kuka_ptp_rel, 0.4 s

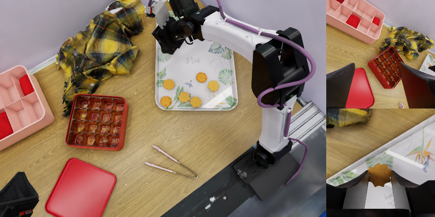R joints -1 121 94 -26 -16 -20, 519 -274 76, 57 28 -78, 42 -91 -1, 41. L joints -5 45 47 -17 -6 -33, 306 280 290, 96 3 -27, 17 -85 50, 84. Camera 150 -5 752, 24 -16 -96, -58 -82 -1

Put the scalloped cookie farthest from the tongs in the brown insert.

R: PTP_REL {A1 5.64, A2 -0.80, A3 -0.63, A4 1.72, A5 -0.22, A6 1.19}
R: GRIP(29.8)
